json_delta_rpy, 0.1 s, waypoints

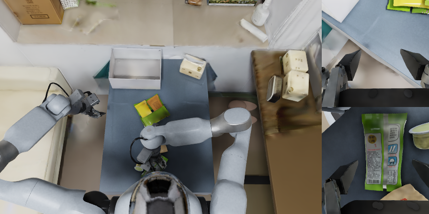R 207 19 39, -26 -4 -96, 50 85 -17, 92. L 484 301 133, 29 -41 -86, -81 -59 1, 70. Camera 38 8 1307, 36 -2 -93, 1 -100 2

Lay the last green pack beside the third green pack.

{"right": {"position": {"x": -8.2, "y": -1.4, "z": -26.8}, "rotation": {"roll": -0.2, "pitch": 0.3, "yaw": 0.1}, "grip": 0.53}, "left": {"position": {"x": 0.0, "y": 0.0, "z": -0.7}, "rotation": {"roll": 0.0, "pitch": 0.0, "yaw": 0.1}, "grip": 0.72}}
